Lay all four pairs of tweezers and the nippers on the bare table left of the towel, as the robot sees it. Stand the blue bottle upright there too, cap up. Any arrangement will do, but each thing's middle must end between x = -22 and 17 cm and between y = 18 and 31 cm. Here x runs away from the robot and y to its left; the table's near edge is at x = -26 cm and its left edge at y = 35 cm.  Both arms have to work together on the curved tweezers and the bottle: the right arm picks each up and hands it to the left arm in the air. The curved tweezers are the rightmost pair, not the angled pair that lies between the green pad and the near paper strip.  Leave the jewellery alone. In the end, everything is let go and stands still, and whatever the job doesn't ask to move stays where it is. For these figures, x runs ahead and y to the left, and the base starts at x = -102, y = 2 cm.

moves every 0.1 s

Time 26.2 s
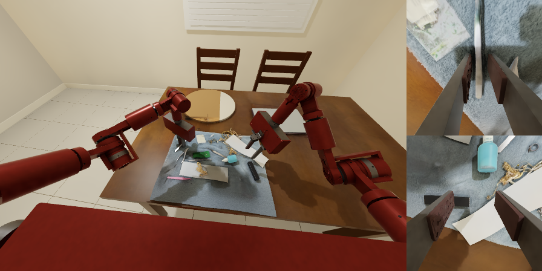C549 R552635339475597494475500597048e600598297 L469653362500600500581500441019e424586314 E506549

L500498499
hold
L500500500500500500481
L500500500500500500481
L500500500500500500494
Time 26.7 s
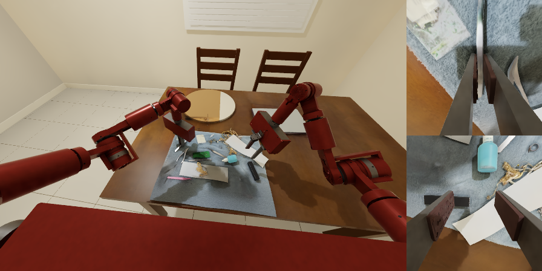C549 R552635339475597494475500597048e600598297 L469653362500600500581500441007e423586314 E506549

L500500500500500500494
L500500500500500500494
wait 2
L499487500
L498475500500501500494
L481473505500512500494
L464476509500523500494
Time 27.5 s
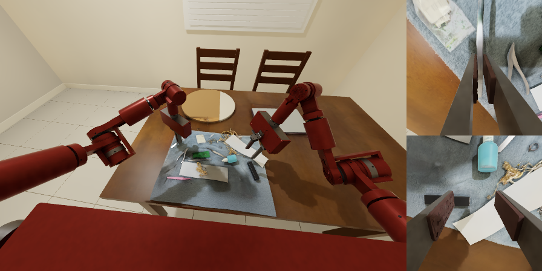C549 R552635338475597494475500597048e600598297 L464645363500600499572500431007e419583316 E506549

L455487510500526500494
L455497510500527500494
L453501510500528501494
L454501510500528500494
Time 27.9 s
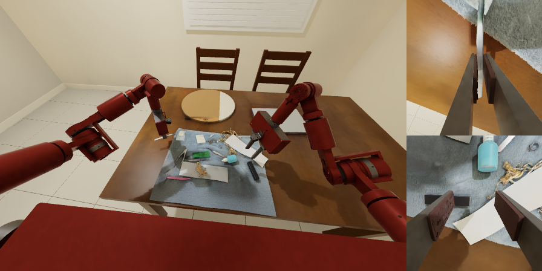C548 R554634342475597495479500598048e600597299 L447642374499600499533500406007e404581327 E506549

L455501510500527500494
L456500510500527500494
L462509508500523500494e476505495
L467518507500518500494e482511493
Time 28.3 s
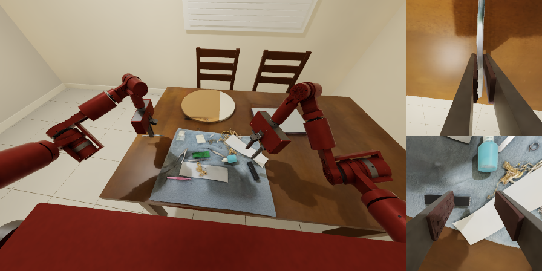C549 R552635339475597494475500597048e600598297 L427645370499600499499499400007e391583316 E506549

L481525503500510500494
L492527501500503500494
L499520500
L500512500
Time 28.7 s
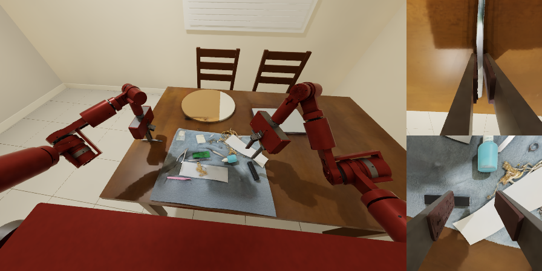C549 R552635339475597494475500597048e600598297 L423654370499600499493499400007e389587314 E506549

L500505500
hold
hold
hold
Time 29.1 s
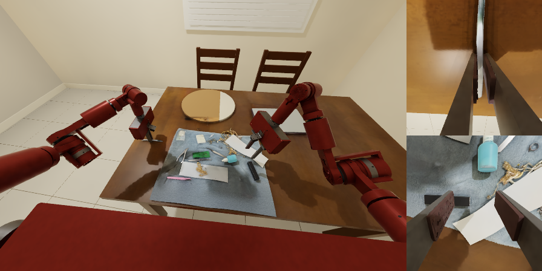C549 R552635339475597494475500597048e600598297 L423655370499600499493499400007e389587314 E506549

L500500500500500500514
L500500500500500500510
hold
hold
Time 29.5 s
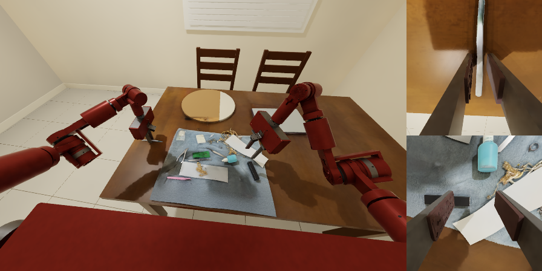C549 R552635339475597494475500597048e600598297 L423655370499600499493499400016e389587314 E506549

hold
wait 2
L500488500
L501476500
L520471492500499499500
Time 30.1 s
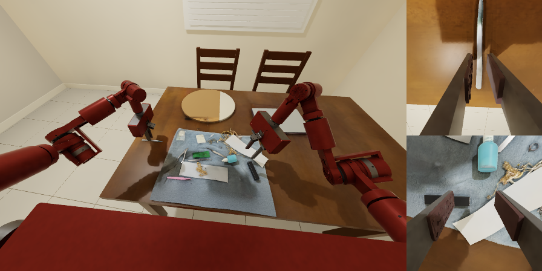C549 R552635339475597494475500597048e600598297 L425649370499600499494499400016e390585315 E506549

L539470483500498499500
L552483476500497498500
L556496474500497497500
L558500472500497497500
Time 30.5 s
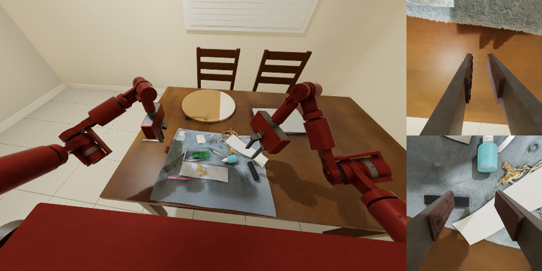C549 R552635339475597494475500597048e600598297 L447643361503600500499500400016e400587316 E506549

L558499474500497498500e539513495
L559499473500497498500e543511493
L560499472500497497500
L560499472500497497500
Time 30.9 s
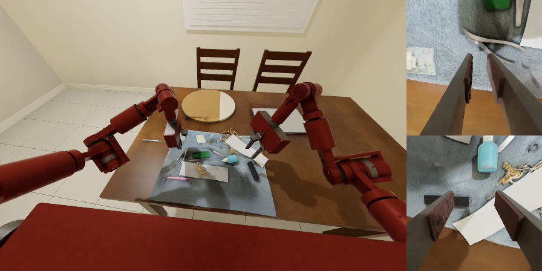C549 R552635339475597494475500597048e600598297 L472643350506600500504500400016e417590314 E506549

L559499473500497498500
L554500475500497498500
L550500477500497498500
L537508483
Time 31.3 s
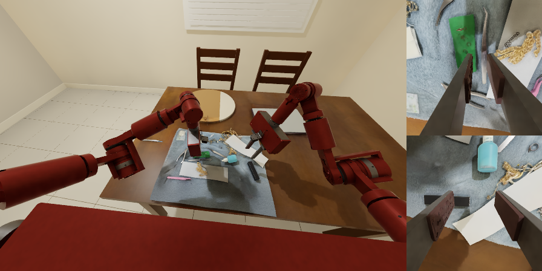C549 R552635339475597494475500597048e600598297 L495644341509600501508500400016e432590310 E506549

L525516488500499499500
L511516494
L504512498
L500506500
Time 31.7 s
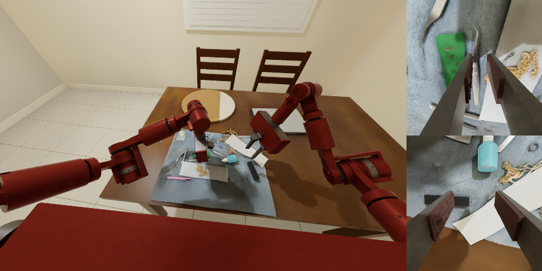C549 R552635339475597494475500597048e600598297 L499649338509600501509500400016e435592308 E506549

hold
hold
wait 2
L500501501
L500503502500499499500
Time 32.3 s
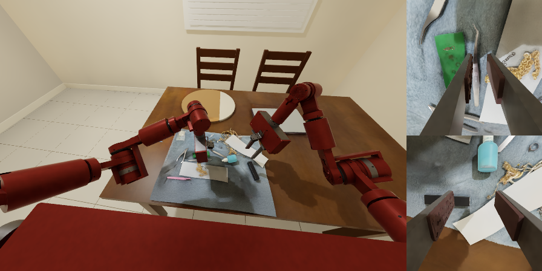C549 R552635339475597494475500597048e600598297 L499650339510600501510500400016e435593308 E506549

L500504502
L500503501
L501502500
L500504500
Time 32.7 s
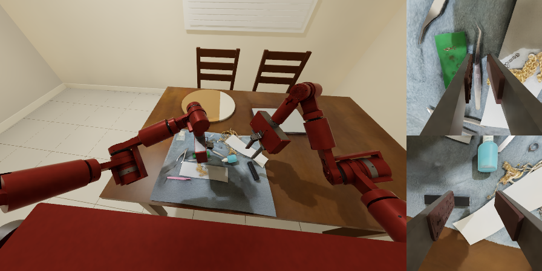C549 R552635339475597494475500597048e600598297 L499651339510599501510500401016e435593307 E506549

L500504500
L500503500
L500504500
L500504500
